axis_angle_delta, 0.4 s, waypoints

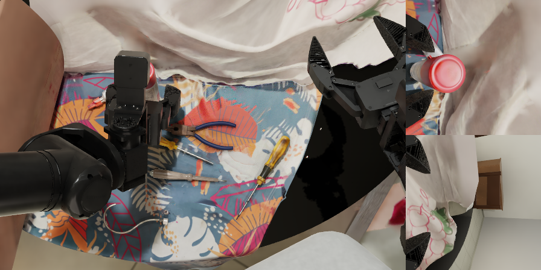R 491 -234 213, 96 13 -24, 13 -99 0, 92. L 514 69 39, 64 -19 -75, -29 -96 0, 63. Camera 150 47 1088, 24 -5 -97, -21 -98 0

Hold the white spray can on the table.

left position: 0.1 -0.3 -0.1; rotation: -0.12 -0.70 -0.71 0.5; gripper: 2.6
